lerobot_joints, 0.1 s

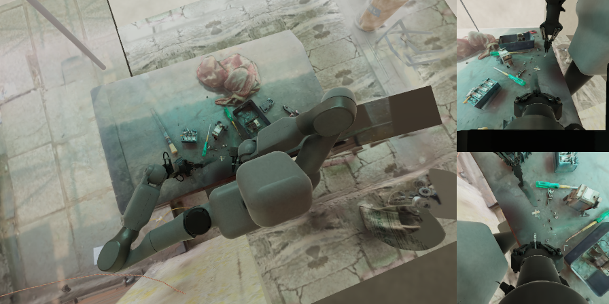R joints 89 75 -103 142 157 -32 18, 191 -50 39, 3 7 -100, 89 -45 0, 8. L joints 148 -4 -97 -128 -38 11 53, 249 164 10, 0 -71 -70, -100 1 0, 0. Camera 73 56 1145, 17 -5 -98, -36 -93 -1
{"right_j1.pos": 89.5, "right_j2.pos": 75.1, "right_j3.pos": -103.2, "right_j4.pos": 142.2, "right_j5.pos": 156.8, "right_j6.pos": -31.5, "right_j7.pos": 18.4, "right_grip.pos": 8, "left_j1.pos": 148.4, "left_j2.pos": -4.4, "left_j3.pos": -97.5, "left_j4.pos": -128.1, "left_j5.pos": -37.5, "left_j6.pos": 11.3, "left_j7.pos": 52.8, "left_grip.pos": 0}

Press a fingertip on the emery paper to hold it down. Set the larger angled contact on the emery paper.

{"right_j1.pos": 86.5, "right_j2.pos": 76.5, "right_j3.pos": -101.3, "right_j4.pos": 138.9, "right_j5.pos": 151.9, "right_j6.pos": -32.8, "right_j7.pos": 16.2, "right_grip.pos": 1, "left_j1.pos": 148.4, "left_j2.pos": -4.4, "left_j3.pos": -97.5, "left_j4.pos": -128.1, "left_j5.pos": -37.5, "left_j6.pos": 11.3, "left_j7.pos": 52.8, "left_grip.pos": 0}
